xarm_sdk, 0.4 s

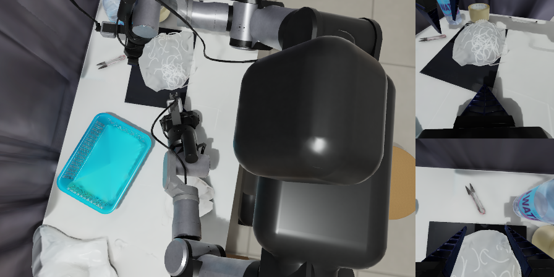R 496 -351 50, 44 3 -90, 6 -100 0, 90. L 312 -192 12, 25 -77 -59, -95 -31 0, 0. Camera 173 74 1059, 2 -16 -99, -99 -14 0
right.set_servo_cartesian([496.3, -351.5, 50.4, -179.7, -26.3, 3.1])
right.set_gripper_position(736)
left.set_servo_cartesian([311.9, -192.1, 11.6, 179.6, -53.9, -71.6])
left.set_gripper_position(0)

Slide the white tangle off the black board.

right.set_servo_cartesian([496.0, -351.3, 39.6, -179.7, -26.3, 3.1])
right.set_gripper_position(729)
left.set_servo_cartesian([311.5, -190.6, 8.6, 180.0, -53.5, -72.2])
